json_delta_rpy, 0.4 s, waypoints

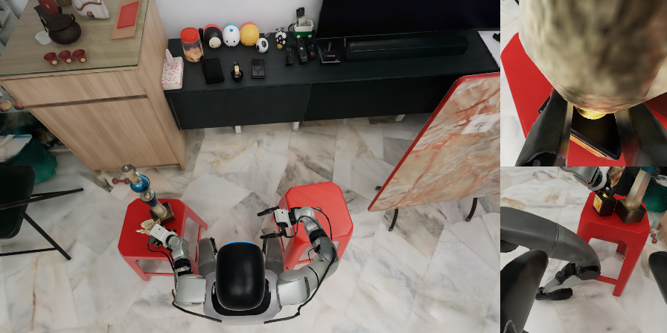R 252 -69 229, -11 94 -32, 98 16 14, 72. L 272 380 88, 45 72 -53, 85 -52 2, 26. Camera -100 -35 1316, 49 1 -87, -2 -100 -2

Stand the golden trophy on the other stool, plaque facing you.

{"right": {"position": {"x": -0.1, "y": 0.1, "z": -0.1}, "rotation": {"roll": 0.0, "pitch": 0.1, "yaw": 0.0}, "grip": 1.00}, "left": {"position": {"x": -1.2, "y": -3.2, "z": -2.7}, "rotation": {"roll": 0.4, "pitch": 1.5, "yaw": -1.1}, "grip": 0.00}}
